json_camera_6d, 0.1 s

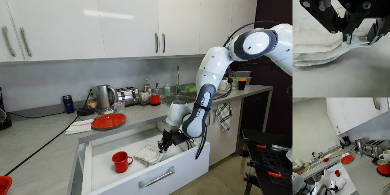R 108 338 738, -21 92 34, 81 -3 58, 34. Camera 380, -8 -97 -24
{"arm": {"position": [0.108, 0.338, 0.738], "rotation": [-0.542, -0.395, 0.741, 0.814, -0.028, 0.581], "gripper": 0.034}}

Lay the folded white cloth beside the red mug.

{"arm": {"position": [0.121, 0.353, 0.743], "rotation": [-0.556, -0.384, 0.738, 0.806, -0.033, 0.590], "gripper": 0.006}}
